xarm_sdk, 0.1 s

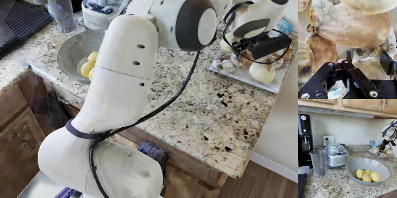R 769 -109 65, 31 15 -94, -76 63 -15, 52. Camera -168 -206 846, 54 31 -78, 49 -87 0
arm.set_servo_cartesian([768.7, -109.1, 65.0, -170.8, 17.9, -126.7])
arm.set_gripper_position(502)

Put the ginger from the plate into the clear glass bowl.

arm.set_servo_cartesian([777.0, -109.7, 54.1, -170.1, 19.2, -126.9])
arm.set_gripper_position(507)
